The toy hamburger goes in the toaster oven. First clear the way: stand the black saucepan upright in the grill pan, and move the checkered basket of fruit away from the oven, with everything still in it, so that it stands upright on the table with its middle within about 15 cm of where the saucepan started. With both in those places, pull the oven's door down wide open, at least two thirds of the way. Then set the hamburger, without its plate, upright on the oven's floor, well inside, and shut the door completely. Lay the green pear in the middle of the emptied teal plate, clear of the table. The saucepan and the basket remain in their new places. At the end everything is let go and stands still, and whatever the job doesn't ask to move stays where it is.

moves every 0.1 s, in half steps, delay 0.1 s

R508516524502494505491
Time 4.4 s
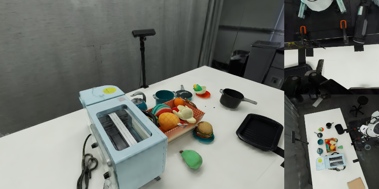C531 R586534309534592481417520449089e660449256

R515530551503490510491
R518536559504488512493
R523542573504488512491
R527546579506488513491
R529550586506488513491
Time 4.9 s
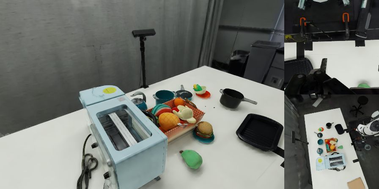C531 R588539316531594483418517445075e660449257

R524542571505490510500
R526544572505490510493
R523546578505490508493
R527550586505488508495
R522542571503490508500
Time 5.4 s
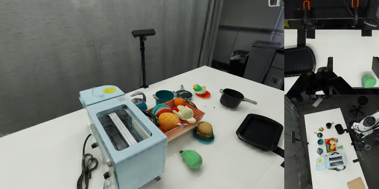C531 R592547329526596487420513441063e659449259

R523544573503492508495
R523544578504492506495
R526548587504492506495
R523542573502492505500
R522544575502492505496
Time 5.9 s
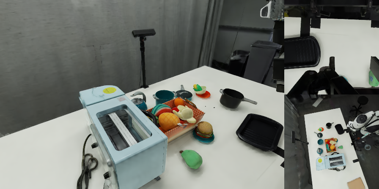C531 R596554342522597489422511438058e657448264

R523546580504492506500
R525548589504492506500
R522540575502494505500
R521542577503494503500
R521542583503492503500
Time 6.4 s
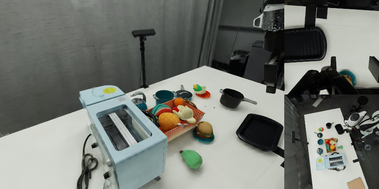C531 R600562353519598490423509436054e653447272

R521544594504492506500
R517536582503494503500
R519538585503494503495
R519540589503492503495
R520546598504492506500
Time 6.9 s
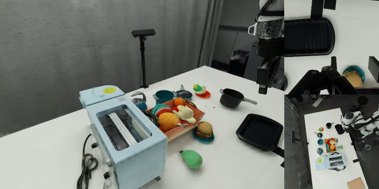C531 R604570365517598492425507434051e649448281

R519538585503492503500
R520540587503492503500
R520542592503492503500
R522544599505492504500
R520538585505494504500
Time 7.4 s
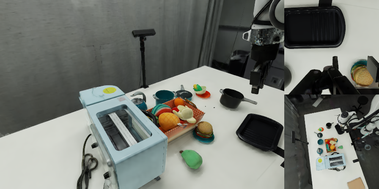C531 R608577378514599493427506432049e645450291

R520540587503494503500
R521542590503492503500
R520546598504492506500
R516540586504494506500
R518542586504494506500
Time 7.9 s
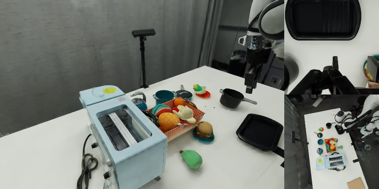C531 R612585391513599495429505430049e642454302

R515544589503494508500
R516546596503494510500
R513538582501496509500
R513542587502496507500
R514544591503494508500
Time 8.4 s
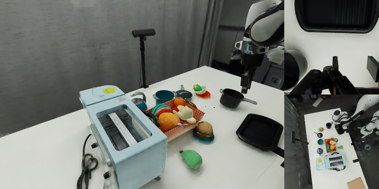C531 R616592403511599496431504428049e640459312

R513548598505494510500
R510540583503494510500
R513544587503494510500
R513542589505494510500
R510542590505494510500
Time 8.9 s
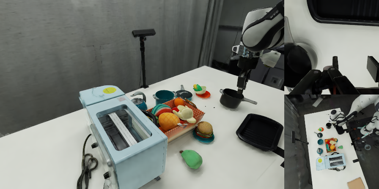C531 R620600415508600496433503426049e639466322

R508540585505494510500
R501528565503496508500
R497524557503496508500
R496520550503496508500
R496516548505494510500
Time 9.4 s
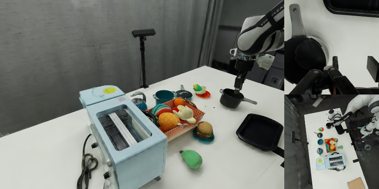C531 R623606425506600497435502424049e639473330

R498514544505496510500
R499512540505496508500
R500512539503496508500
R497510535503496508500
R497510535503496508500
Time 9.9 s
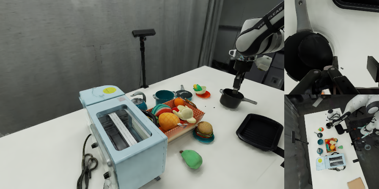C531 R624608430504600498436501423049e640477333

R496510533503498508500
R495506528503498508500
R495504524503498508500
R495500519504500506500
R493498519502500505500
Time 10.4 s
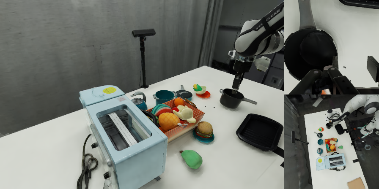C531 R624610432503600498437500422049e641479335

R493498517502500505500
R493498517502500505500
R495500513
R498500510
R498502506
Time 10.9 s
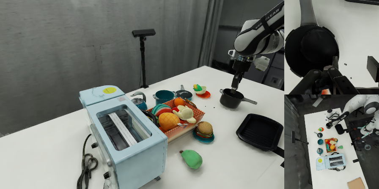C531 R624610434501600499437500422049e641480336

R499500502
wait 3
R506520511
R513542522
R513558527
R513570527
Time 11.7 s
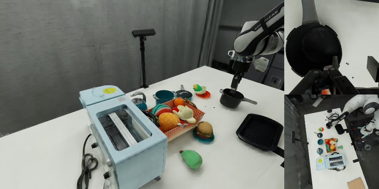C531 R624612435500600499437500422049e641482337

R507570520
R502568516
R498558512
R496552509
R497532507
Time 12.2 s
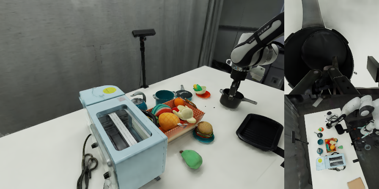C531 R626624437500600499437500422049e641490343

R498518506
R500504506502500501460
R500498504502500501460
R499496502500500500460
R500498500500500500464
